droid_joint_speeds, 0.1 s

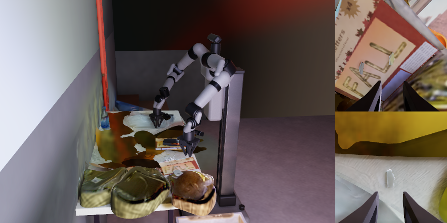R joints -41 36 -75 -108 -40 24 -71, 363 -33 41, 0 0 -100, 74 67 0, 27. L joints -36 94 -58 -85 -53 -48 -20, 240 528 112, 0 0 -100, -68 74 0, 24. Camera 480 1865 840, -9 -93 -34, -100 10 0

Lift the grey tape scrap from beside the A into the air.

[0.03, -0.03, 0.01, 0.05, -0.01, -0.02, 0.02, 0.69, 0.00, 0.00, 0.00, 0.00, 0.00, 0.00, 0.00, 0.73]
